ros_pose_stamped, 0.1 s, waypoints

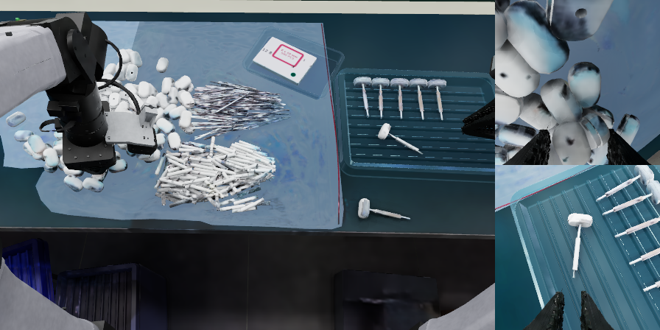R 342 -335 103, 20 64 -74, 90 -42 -12, 14. L 306 254 39, -6 23 -97, -97 -25 0, 40. Camera 60 -10 557, 42 2 -91, 2 -100 -1
right_pose: {position: {x: 0.3420, y: -0.3354, z: 0.1028}, orientation: {x: -0.798, y: -0.484, z: -0.269, w: 0.237}}
right_gripper: {position: 0.0142}
left_pose: {position: {x: 0.3059, y: 0.2535, z: 0.0395}, orientation: {x: -0.786, y: 0.606, z: 0.093, w: 0.072}}
left_gripper: {position: 0.0404}

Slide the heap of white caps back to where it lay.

right_pose: {position: {x: 0.3360, y: -0.3305, z: 0.1047}, orientation: {x: -0.799, y: -0.474, z: -0.265, w: 0.257}}
right_gripper: {position: 0.0140}
left_pose: {position: {x: 0.3113, y: 0.2490, z: 0.0417}, orientation: {x: -0.788, y: 0.607, z: 0.083, w: 0.064}}
left_gripper: {position: 0.0390}
